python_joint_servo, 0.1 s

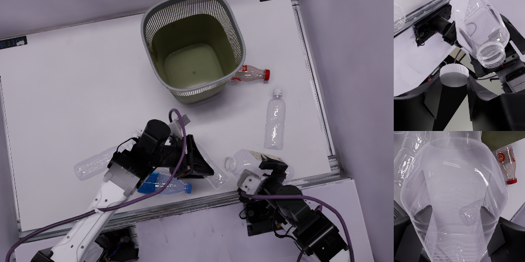R joints 28 28 45 -55 -3 -31, 163 -230 206, 68 41 -61, 71 -58 39, 72. L joints -45 100 86 -38 48 -66, 183 -89 248, -23 -82 -53, 17 -57 80, 38. Camera 226 -78 1030, 9 -1 -100, -20 -98 0
right.servo_j([0.493, 0.487, 0.785, -0.965, -0.049, -0.548])
right.gripper.move(0.072)
left.servo_j([-0.787, 1.737, 1.492, -0.660, 0.831, -1.149])
left.gripper.move(0.038)

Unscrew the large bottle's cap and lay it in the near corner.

right.servo_j([0.078, 0.689, 0.992, -0.877, -0.612, -0.681])
right.gripper.move(0.057)
left.servo_j([-0.778, 1.728, 1.534, -0.726, 0.855, -1.017])
left.gripper.move(0.025)
